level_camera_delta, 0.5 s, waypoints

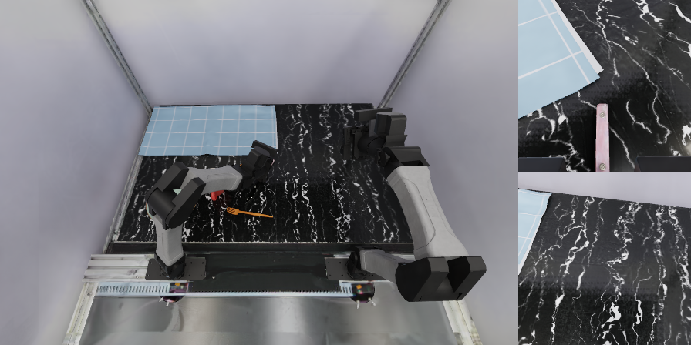R 295 624 448, -11 63 77, 99 -1 14, 64. L 8 835 487, 37 66 65, 87 0 -49, 9. Camera 853, -1 86 51, 100 1 0

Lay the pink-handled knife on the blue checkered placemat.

R386513471511410507483 L485340474502551497491
